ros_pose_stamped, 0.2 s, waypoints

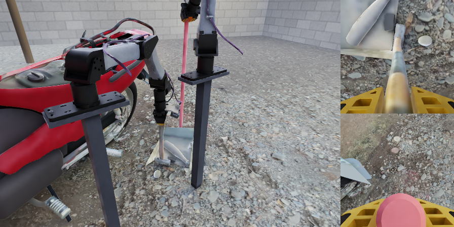R 379 -475 779, 70 -26 -67, -35 -94 -1, 23. L 235 -187 297, -1 -6 -100, -69 72 -4, 22. Camera -531 367 853, 69 -55 -47, -62 -78 0
right_pose: {position: {x: 0.3791, y: -0.4749, z: 0.7789}, orientation: {x: 0.898, y: -0.166, z: 0.402, w: 0.068}}
right_gripper: {position: 0.0232}
left_pose: {position: {x: 0.2354, y: -0.1866, z: 0.2971}, orientation: {x: 0.372, y: -0.928, z: 0.029, w: 0.015}}
left_gripper: {position: 0.0220}

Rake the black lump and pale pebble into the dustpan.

right_pose: {position: {x: 0.3788, y: -0.4753, z: 0.7790}, orientation: {x: 0.898, y: -0.164, z: 0.404, w: 0.066}}
right_gripper: {position: 0.0000}
left_pose: {position: {x: 0.2372, y: -0.1936, z: 0.2998}, orientation: {x: 0.370, y: -0.928, z: 0.043, w: 0.013}}
left_gripper: {position: 0.0000}
